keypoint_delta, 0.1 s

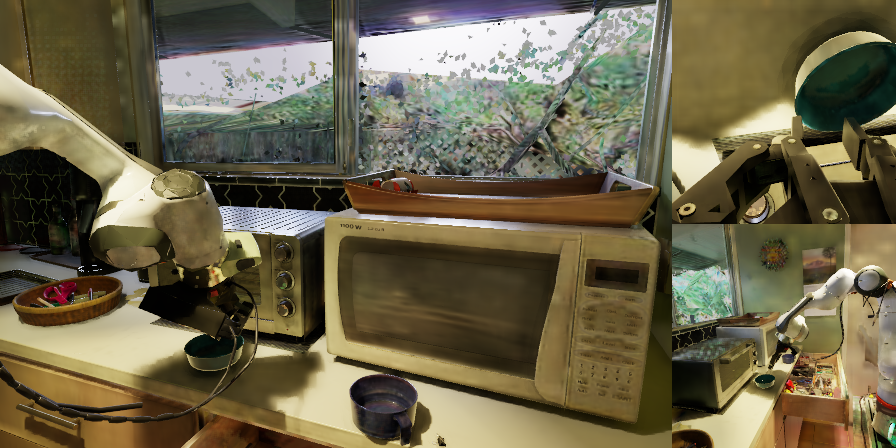R -212 342 758, 0 85 52, -92 -20 34, 34. Camera 438, 0 19 98, 100 1 0

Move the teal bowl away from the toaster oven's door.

R511516498495498502504499501
